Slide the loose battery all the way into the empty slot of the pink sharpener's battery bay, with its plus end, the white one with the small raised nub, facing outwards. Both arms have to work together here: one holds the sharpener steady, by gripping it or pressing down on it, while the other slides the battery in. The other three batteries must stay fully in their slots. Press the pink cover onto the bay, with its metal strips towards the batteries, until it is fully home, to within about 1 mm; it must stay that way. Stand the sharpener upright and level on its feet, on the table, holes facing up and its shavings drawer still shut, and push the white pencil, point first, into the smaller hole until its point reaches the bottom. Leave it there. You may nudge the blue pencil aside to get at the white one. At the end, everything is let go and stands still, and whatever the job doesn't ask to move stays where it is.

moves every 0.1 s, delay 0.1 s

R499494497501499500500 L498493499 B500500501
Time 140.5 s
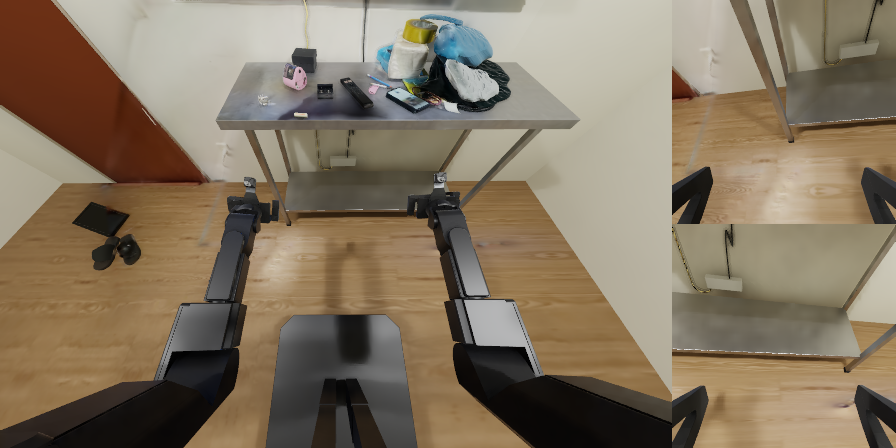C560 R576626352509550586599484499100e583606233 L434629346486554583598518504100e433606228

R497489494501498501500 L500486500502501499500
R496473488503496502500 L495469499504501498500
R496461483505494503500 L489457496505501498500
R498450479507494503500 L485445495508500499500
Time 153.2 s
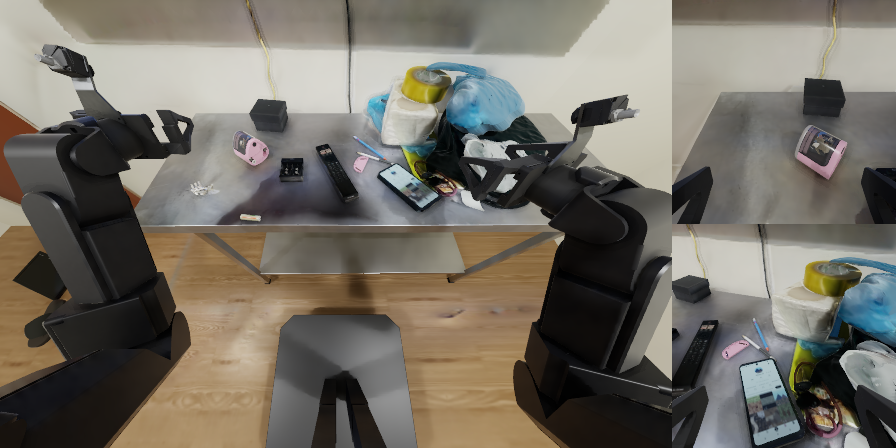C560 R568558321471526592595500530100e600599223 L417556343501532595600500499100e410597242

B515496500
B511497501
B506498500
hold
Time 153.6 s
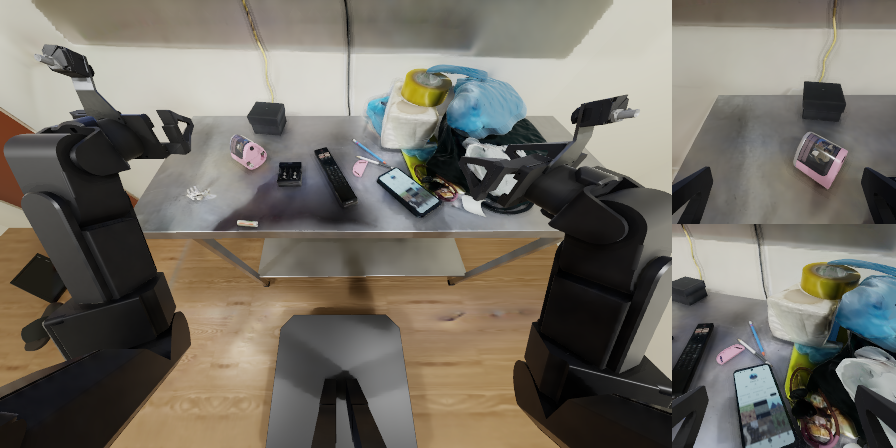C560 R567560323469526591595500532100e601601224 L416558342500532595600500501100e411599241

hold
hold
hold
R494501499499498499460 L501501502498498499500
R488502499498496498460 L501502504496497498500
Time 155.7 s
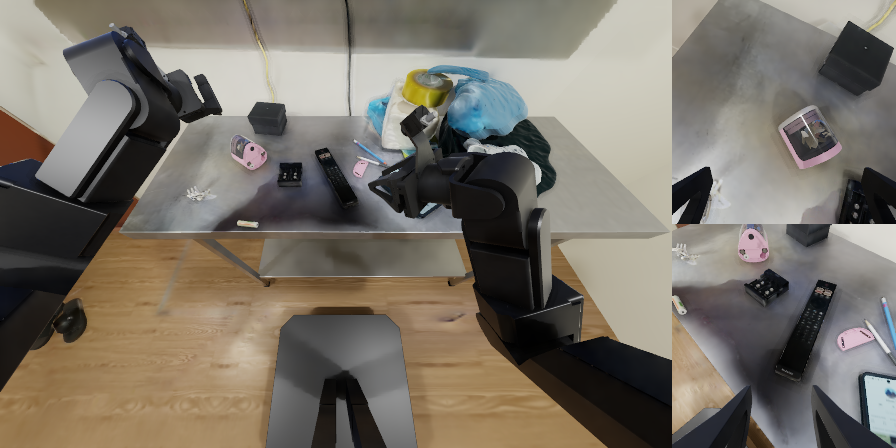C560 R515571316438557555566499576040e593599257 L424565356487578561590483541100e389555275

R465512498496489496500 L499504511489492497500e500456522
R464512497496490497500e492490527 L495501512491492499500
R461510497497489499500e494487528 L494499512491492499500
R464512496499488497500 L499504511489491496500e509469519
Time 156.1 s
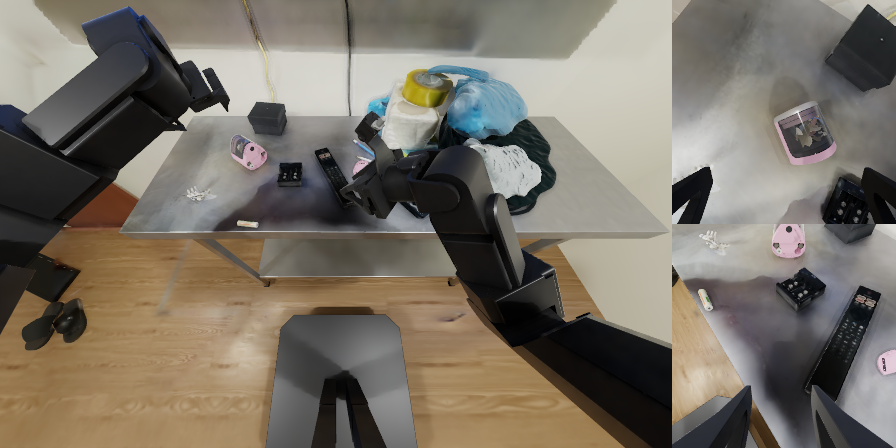C560 R502574314433560544554500584040e590596267 L424568359488588547584484552100e390542284

R468515498498490498500 L500501513491493498500
R463514496498490500500 L504499515492493497500
R461512496499489499500e486490523 L505505513490492496500
R464512497499490499500e488487525 L504503513490493497500
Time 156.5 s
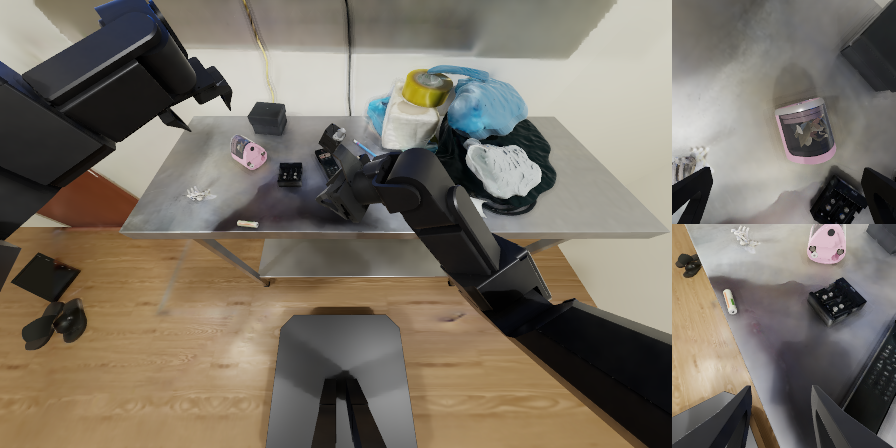C560 R489579312428561533542500591040e585594273 L426569363489594533577488562100e394532290

R466512498500490498500 L503501513491493496500
R464514497498490499500 L502501513491492496500
R462514494498489499500 L503502512490492496500
R464513498499490498500 L503501514490492497500
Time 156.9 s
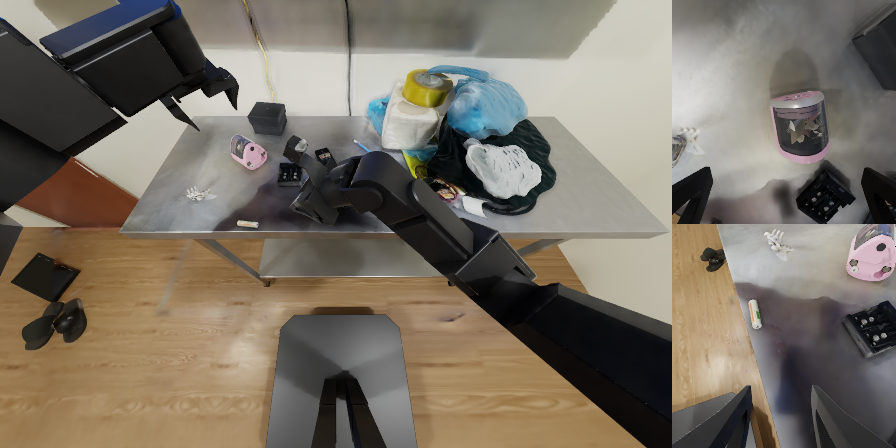C560 R476582311424561523529500596040e579591280 L428571366494598517571492570100e400525297

R464514498499490498500 L503501514490492496500
R466514498499492499500 L501502513492492497500
R470518499498494499500 L499507511494493498500
R475520500499495498500 L501512508494495498500
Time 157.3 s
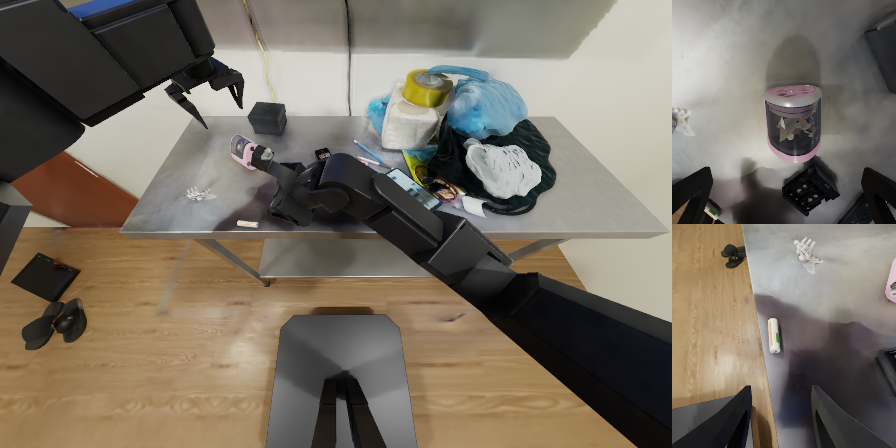C560 R464586310422561514518500598040e571590284 L429573370499600505563497577100e408520302

R478520501499496498500 L502513506494496498500
R483516501 L501515504497497500500e513497507
R488515502 L500515503e507498504
R491514501 L497509502
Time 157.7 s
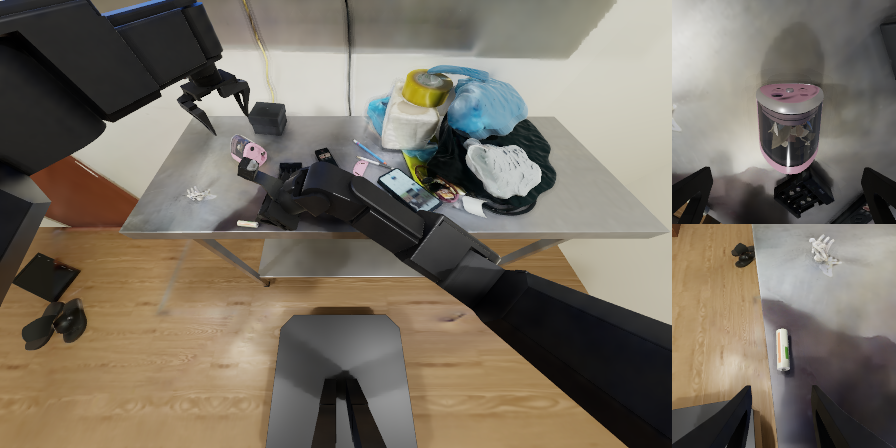C560 R458592310422561511515501599040e566590285 L429580372500600500560500580100e412520305

R492513500 L502507502499500499500
R493511499 L503508501
R494509499 L503508501
R494509499 L503511499e504497502
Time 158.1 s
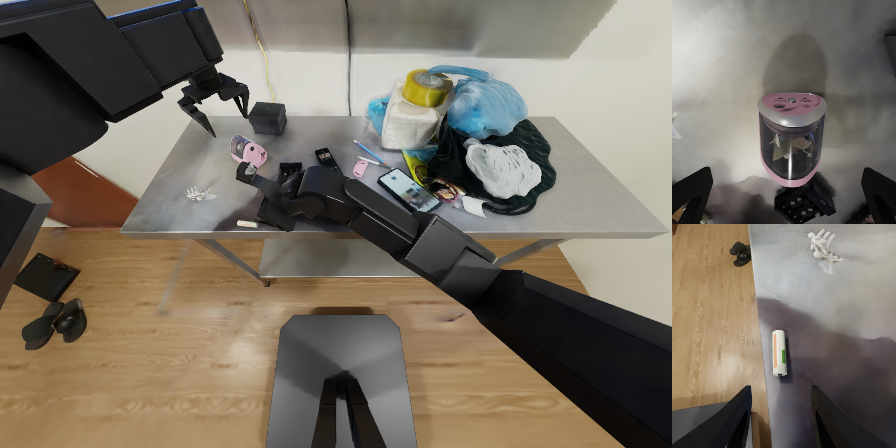C560 R456595311422561511515501599040e565590286 L429581372500600500560500580100e413520305

R494509498 L504511500e504496502
R494510498e497497503 L497506501500501504500
R495509498e498497503 L500500503
R497507498 L503499503
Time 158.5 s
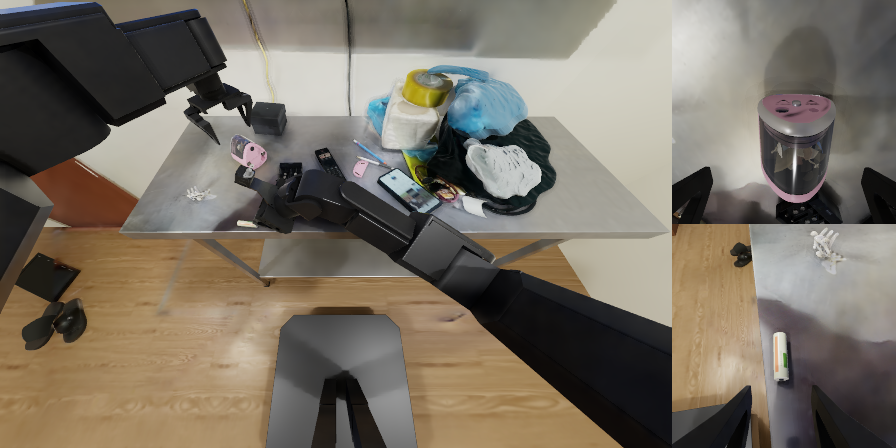C560 R454597310422561510514501599040e565590286 L429585371501600499560501580100e413521305

R499503501 L503499502
R499502500 L503499502
R499502500 L502499502
R499502500 L502499502
R499502501 L502499501
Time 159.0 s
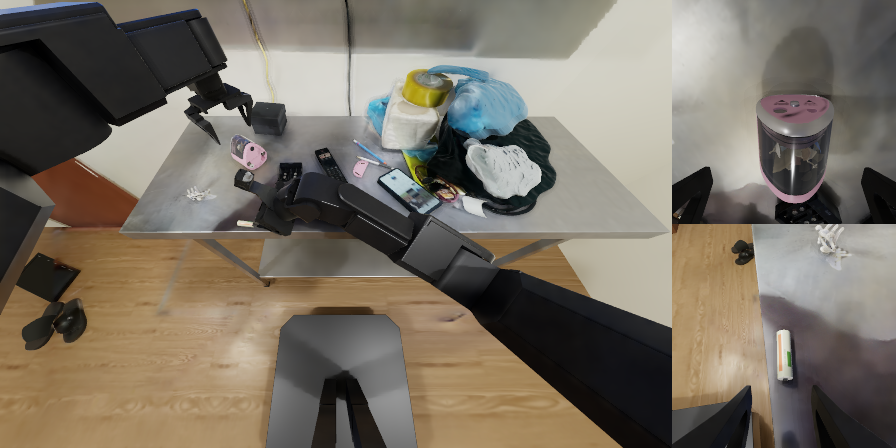C560 R454598310422562510514501599040e564590286 L429585372501600499560501580100e414521306

L501499501
hold
hold
hold
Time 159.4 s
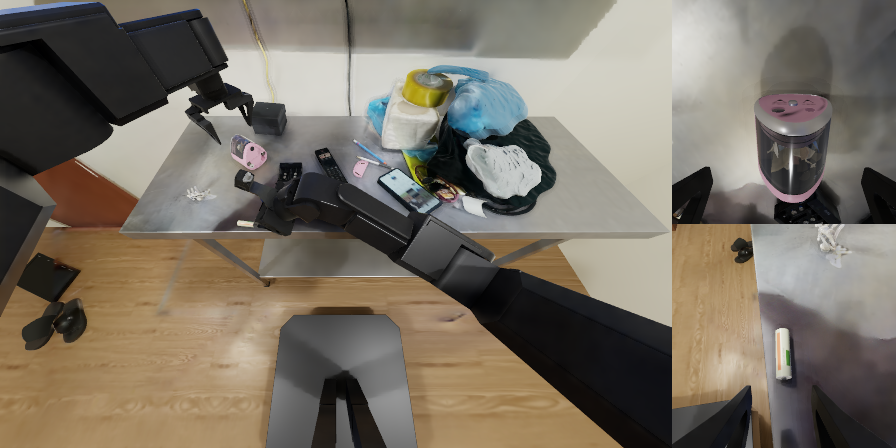C560 R454598310422562510514501599040e564589286 L430585372501600499560501580100e414521306

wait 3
R497502502501500500492 L500508502
R495505504501499500492 L500516503
R491511503 L501526502500499499494
R490514504499499499500 L501534498498499499494
R490515502 L501533496
